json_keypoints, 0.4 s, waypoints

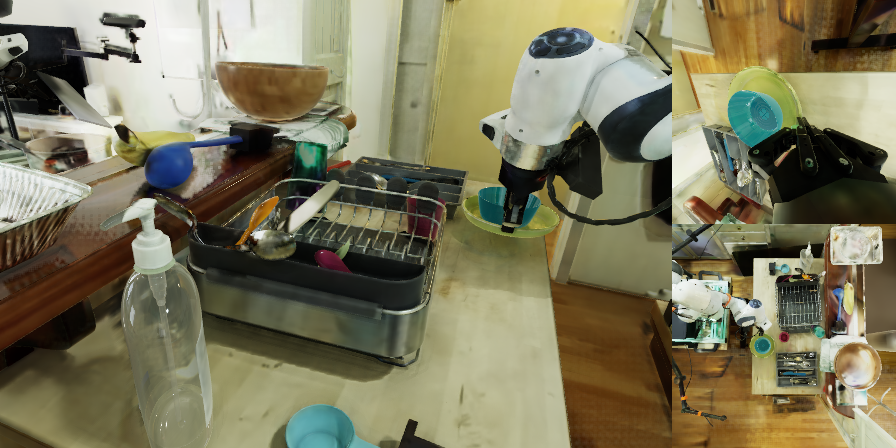R 397 -155 78, 1 -40 -91, -3 91 -40, 5. Camera 420 618 407, 34 -83 -43, -92 -40 4
{"arm": {"points": [395.2, -106.8, 187.7, 397.1, -166.6, 82.9, 396.3, -144.1, 73.0]}}

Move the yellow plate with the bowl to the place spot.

{"arm": {"points": [396.7, -61.0, 153.2, 399.2, -120.5, 48.6, 398.3, -102.4, 40.1]}}
